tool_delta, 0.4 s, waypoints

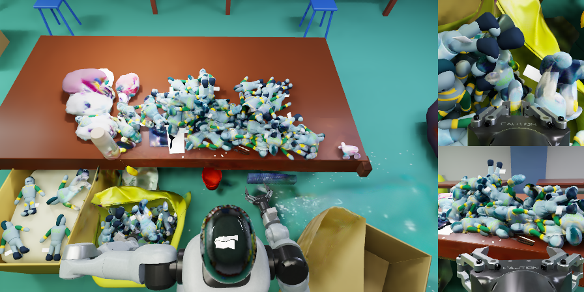R 202 1237 498, -23 29 93, 97 2 23, 101. L -493 1572 338, -20 82 54, 62 -32 72, 18. Camera 1673, 1 86 51, 100 -1 0

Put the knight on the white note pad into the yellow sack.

L498499500500500500540
